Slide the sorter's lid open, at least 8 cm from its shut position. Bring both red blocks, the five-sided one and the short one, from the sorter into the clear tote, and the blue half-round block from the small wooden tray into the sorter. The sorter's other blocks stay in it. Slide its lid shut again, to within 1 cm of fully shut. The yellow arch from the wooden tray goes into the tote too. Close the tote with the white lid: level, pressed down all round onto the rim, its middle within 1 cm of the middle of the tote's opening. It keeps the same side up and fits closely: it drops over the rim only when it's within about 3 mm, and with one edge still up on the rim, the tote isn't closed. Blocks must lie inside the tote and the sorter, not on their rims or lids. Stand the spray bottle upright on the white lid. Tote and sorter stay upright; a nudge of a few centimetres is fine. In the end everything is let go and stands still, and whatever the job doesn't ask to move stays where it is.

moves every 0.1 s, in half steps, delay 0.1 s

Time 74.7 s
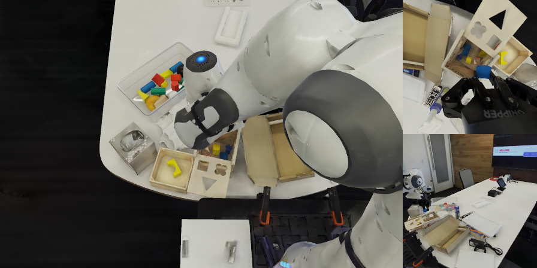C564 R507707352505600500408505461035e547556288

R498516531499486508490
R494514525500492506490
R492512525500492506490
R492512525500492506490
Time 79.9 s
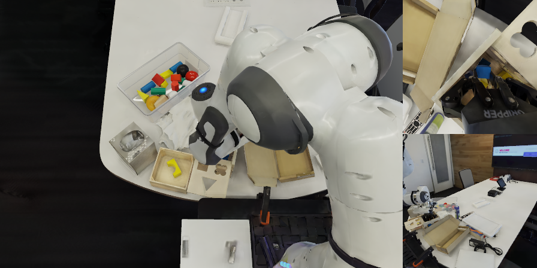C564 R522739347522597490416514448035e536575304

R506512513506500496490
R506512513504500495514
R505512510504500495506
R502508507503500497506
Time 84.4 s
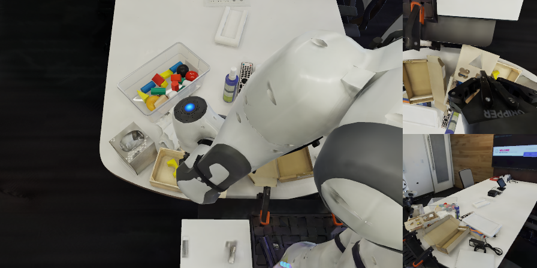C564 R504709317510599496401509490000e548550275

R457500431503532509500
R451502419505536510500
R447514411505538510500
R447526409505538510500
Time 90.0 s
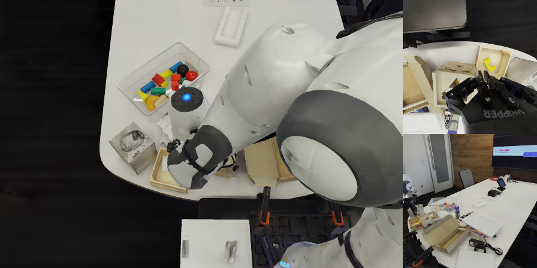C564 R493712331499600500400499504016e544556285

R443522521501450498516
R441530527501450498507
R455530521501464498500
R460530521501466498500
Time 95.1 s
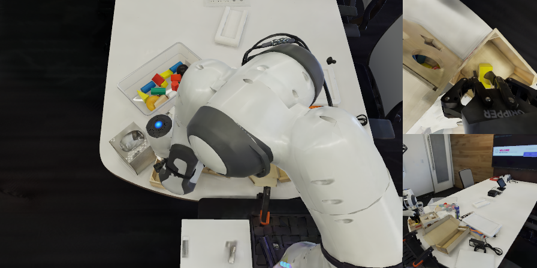C564 R481748336507600503413507451036e522585301

R501500511
R501500509
R501502504
hold
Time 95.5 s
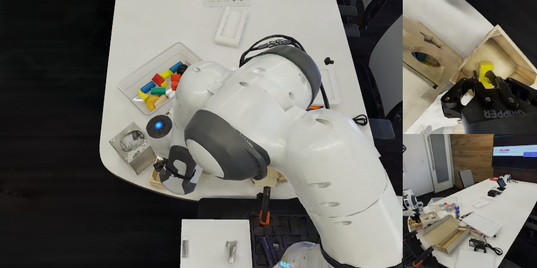C564 R481748337506600505413508451036e521586300

R502502501500500500464
R503500499500500500464
R500500500500500500467
R501498498500500500477
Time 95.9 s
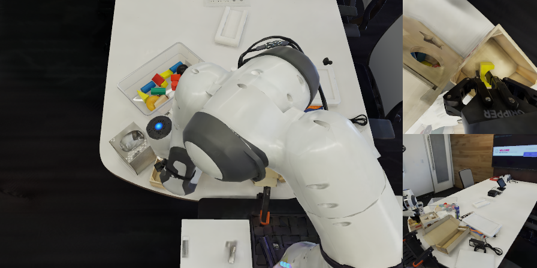C564 R481748337506600505413508451020e521586300

R501498498498500499484
R501498498498500499484
R501498498498500499484
hold
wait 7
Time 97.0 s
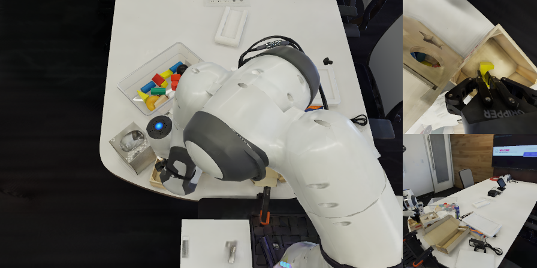C564 R481748337506600505413508451016e521586300

hold
hold
hold
hold
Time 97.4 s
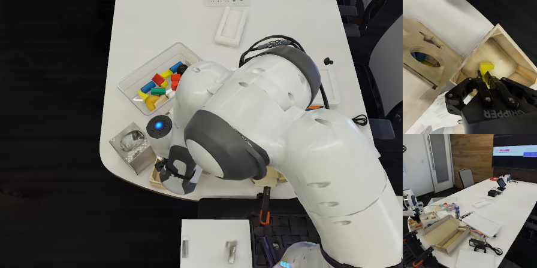C564 R481748337507600505413508451016e521586300

hold
R502474501
R502450501
R502420501
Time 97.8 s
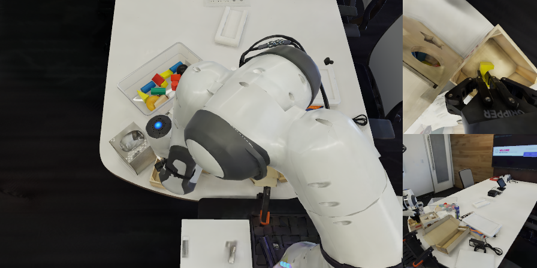C564 R481748337507600505413508451016e522585300

R503396497
R508370494
R509352490
R513340487
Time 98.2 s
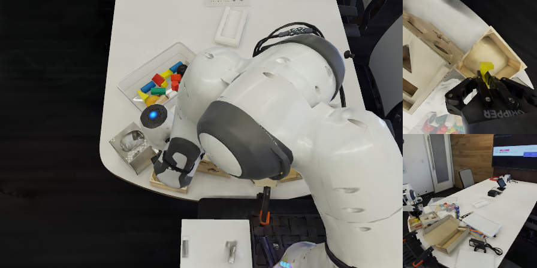C564 R479735339507600505414509450016e527576297

R515332486
R514334494501500503490
R513338504
R509382532504498506490
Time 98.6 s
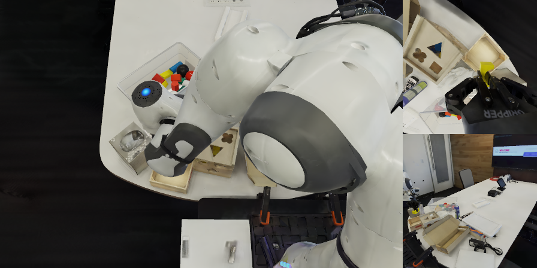C564 R479711340508600506414509450016e537562289

R503426556506496508490
R499466575507494511490
R498494558504496508490
R489506568505496510490
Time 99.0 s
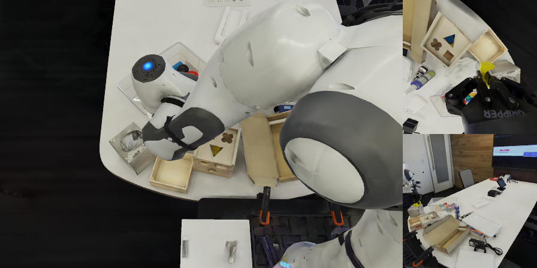C564 R481698348505599509415509447016e544556285

R477512579506496513490
R471518596510494514490
R471520583508496513490
R471522589508494513490
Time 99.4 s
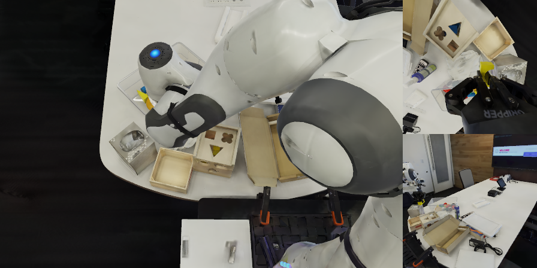C564 R481697357502599512417508445016e545557288

R471520596510494514490
R470520606512494514490
R474518588511496512490
R473520590511494512490
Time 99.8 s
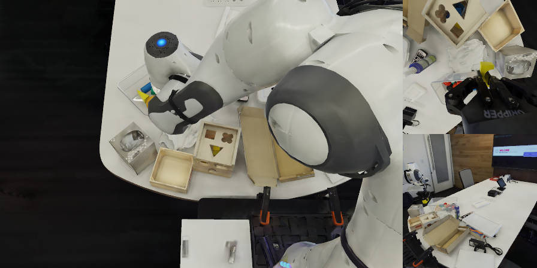C564 R479698371497599516418507443016e544561294

R471520596511494512490
R469518608512492514490
R473518590510494514490
R470520591510494514490
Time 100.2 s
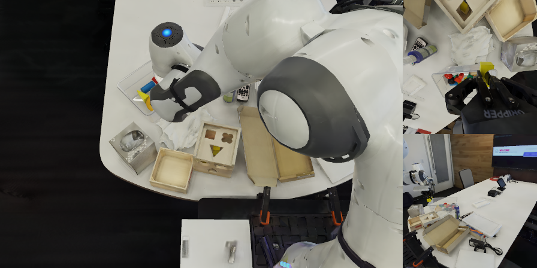C564 R478698381494598519420507440016e543565299

R468520593510494514490
R463518602512492516490
R466518586510494514490
R467520590510494514490
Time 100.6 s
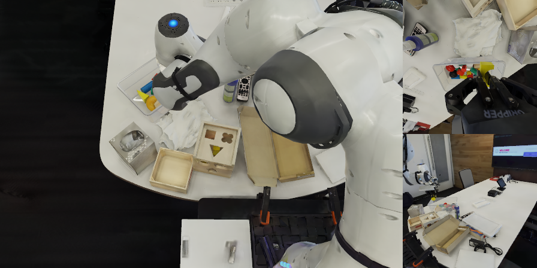C564 R477699393490597523422507437016e543570304

R467520595510494514490
R464518604512494516490
R468518586510494516490
R468520584510494514490
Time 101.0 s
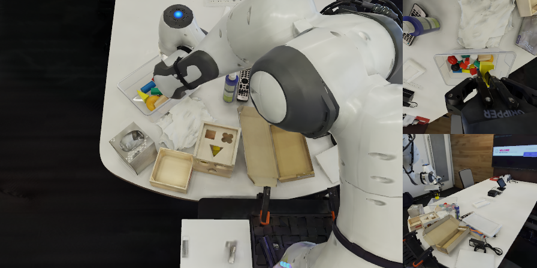C564 R476699404486596526424506435016e544576310

R469520576510496514490
R468518572510496514490
R468516565508496513490
R471516556509496511490
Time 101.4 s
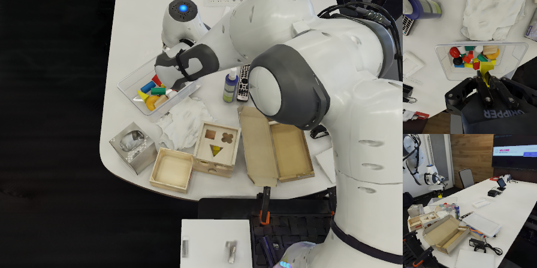C564 R474700414482594528426506433016e545581315

R475516544507498511490
R475514538506498508490
R476514534506498508490
R477512532506498508490
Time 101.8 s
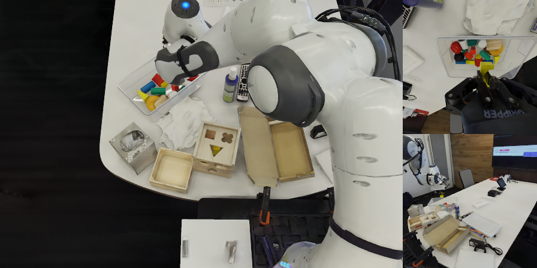C564 R473701420480593530427506432016e545585317

R479514531506498508490
R480514529506498508490
R481514527504500508490
R481514521504500508490
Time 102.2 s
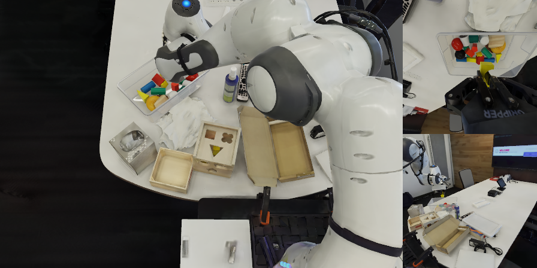C564 R473701422479593531427506432016e546587318

R482514517504500508490
R484514512502500507490
R484512510502500507490
R484512510502500507490
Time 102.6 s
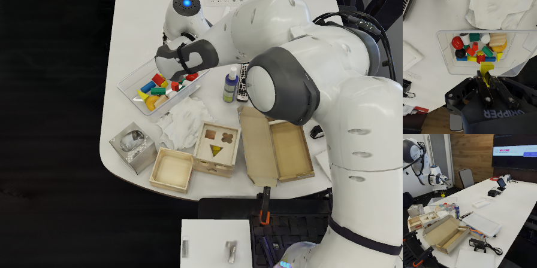C564 R473701423478592531427506432016e546589319

R484512510503500505490
R485510508
R489508507
R492504504
